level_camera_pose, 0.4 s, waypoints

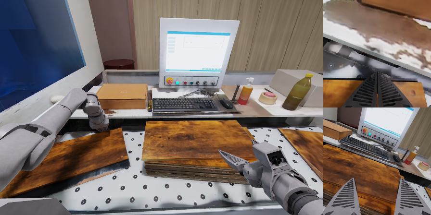R 292 395 348, 2 38 93, 94 -33 11, 119. L -390 593 670, -18 89 42, 91 -1 41, 0. Base. Camera 615, 0 52 85, 100 0 0
R573599337502538593594467511119 L403648417482589542591499541000 B500500500

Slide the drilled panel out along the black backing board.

L405648411487593533594500535000
